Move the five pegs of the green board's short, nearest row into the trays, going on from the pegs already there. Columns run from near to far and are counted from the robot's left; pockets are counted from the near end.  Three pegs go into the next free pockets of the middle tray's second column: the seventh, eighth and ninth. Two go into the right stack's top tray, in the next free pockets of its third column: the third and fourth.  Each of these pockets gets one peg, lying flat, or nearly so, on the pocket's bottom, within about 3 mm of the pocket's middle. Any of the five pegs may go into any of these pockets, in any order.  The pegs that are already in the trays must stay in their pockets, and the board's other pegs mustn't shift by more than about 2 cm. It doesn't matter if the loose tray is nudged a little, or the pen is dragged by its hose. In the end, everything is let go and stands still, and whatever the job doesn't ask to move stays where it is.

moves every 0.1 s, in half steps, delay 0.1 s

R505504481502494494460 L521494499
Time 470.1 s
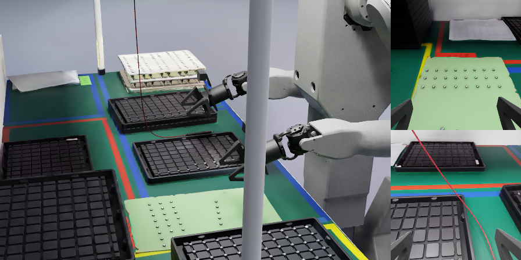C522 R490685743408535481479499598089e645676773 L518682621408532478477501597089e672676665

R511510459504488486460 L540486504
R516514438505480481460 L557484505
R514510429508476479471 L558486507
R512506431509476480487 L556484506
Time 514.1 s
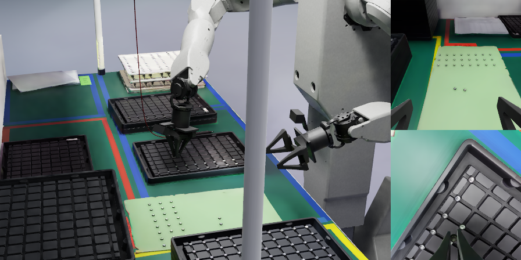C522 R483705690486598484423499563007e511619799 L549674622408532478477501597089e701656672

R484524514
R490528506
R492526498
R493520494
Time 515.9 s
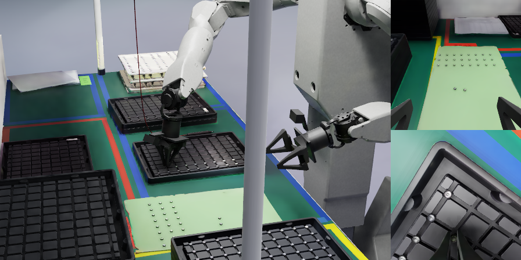C522 R476714692486598484423500563007e513624798 L549674622408532478477501597089e701656672

hold
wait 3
R502502501
R501506502
R501506502
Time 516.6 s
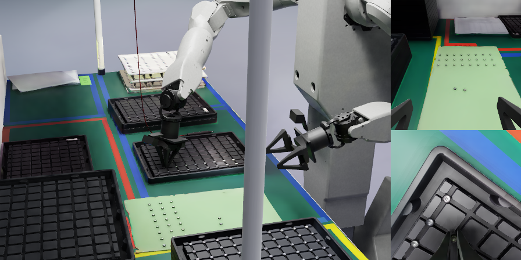C522 R475714691486598484423500563007e513624797 L549674622408532478477501597089e701656672

R501504502
R504504501
hold
hold
hold
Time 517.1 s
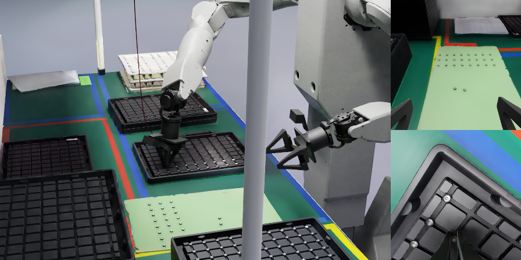C522 R476715692486598484422500563007e513624797 L549674622408532478477501597089e701656672

hold
hold
R500500500500502500519
R500500500500502500519
R498500499500500500514
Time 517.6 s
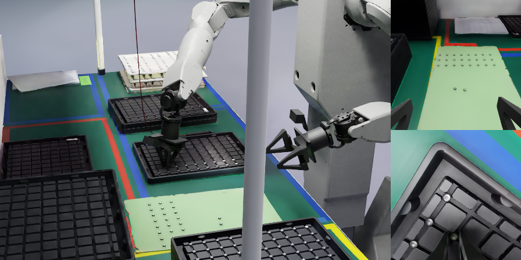C522 R475715692486598485423499563018e513625797 L549674622408532478477501597089e701656672

hold
hold
hold
hold
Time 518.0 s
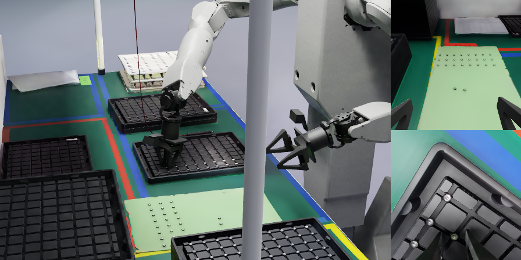C522 R476715692487598484423500563025e513625797 L549674622408532478477501597089e701656672

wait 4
R500486500
R501472498
R511460480
R520450462500498500500
R527462443
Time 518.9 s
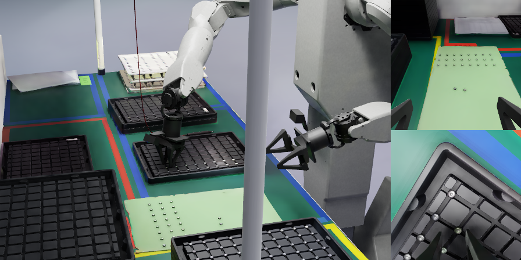C522 R477711691487598485423499564025e512624796 L549674622408532478477501597089e701656672

R534480432498494499500
R542494426498494499500
R544500427500494500500
R542504433e486502443
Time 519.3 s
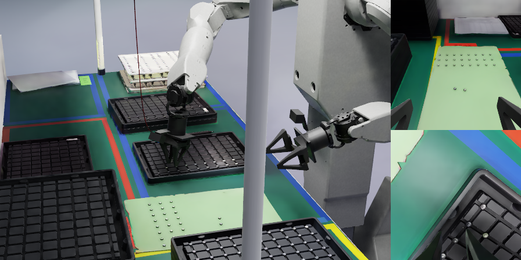C522 R482706678486598485422499562025e510624789 L549674622408532478477501597089e701656672

R545506431498496499500e485500440
R541504432500494500500
R528496431
R531496430498496501500
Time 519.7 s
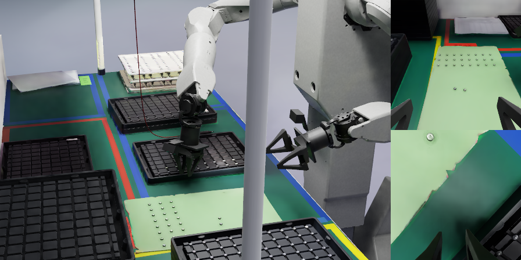C522 R492709666488598485419499559025e508626778 L549674622408532478477501597089e701656672

R540500428
R538502433500496500500
R542506433e498504435
R545506431498496499500e499502434
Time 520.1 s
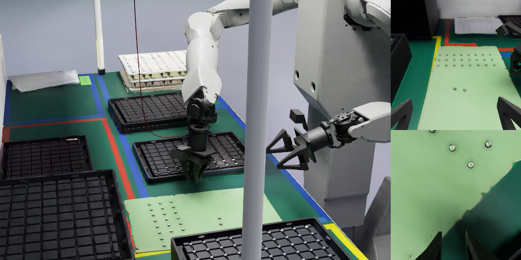C522 R498708653487598484418499558025e508628766 L549674622408532478477501597089e701656672

R541504432
R537500431500496500500
R535500431
R539502432500496500500
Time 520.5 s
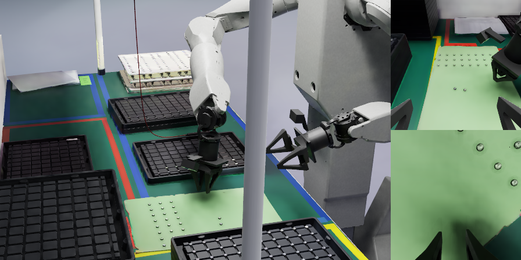C522 R505710643488598484417499556025e508629756 L549674622408532478477501597089e701656672

R542504433498494499500
R541508436
R525506459
R519512466
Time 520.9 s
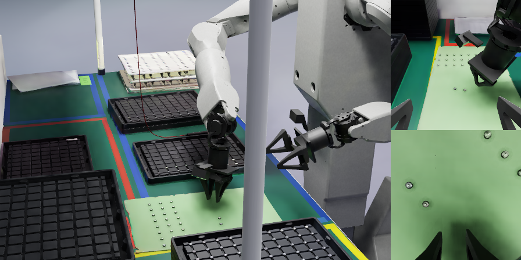C522 R512710629489598483416500554025e511631743 L549674622408532478477501597089e701656672

R514518471
R512520470
R515514475
R511514480
